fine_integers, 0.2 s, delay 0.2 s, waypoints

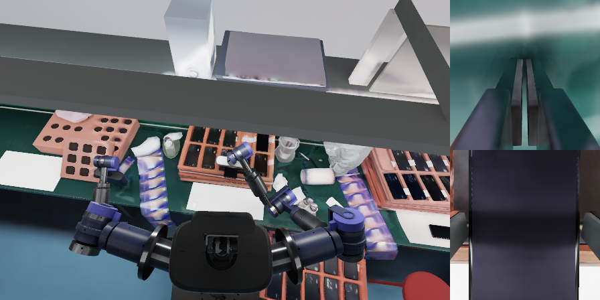R 482 -52 173, 39 -5 -92, -12 -99 0, 77. L 400 618 18, 1 1 -100, -21 -98 -1, 2. Camera -172 8 1371, 53 -1 -85, 2 -100 3
48208,-5250,17293,30460,-1876,6205,7666,40037,61845,1847,-31173,3253,-120,230

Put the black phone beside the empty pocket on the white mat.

36807,-354,16836,30375,-2497,6212,5870,39985,61583,2664,-31198,3340,53,4242
